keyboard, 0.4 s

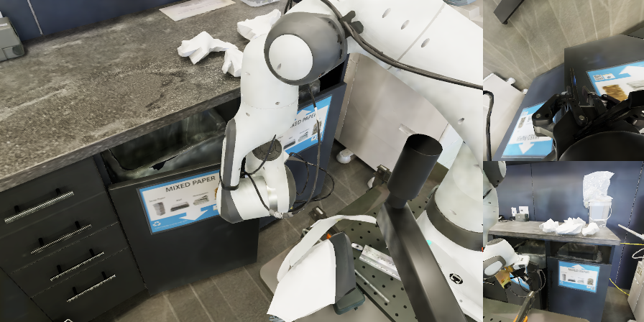R 45 878 726, -3 92 39, -100 0 -9, 35. Camera 581, 0 71 70, 100 0 0

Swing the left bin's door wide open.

> a3 r80 s7 i2 q4
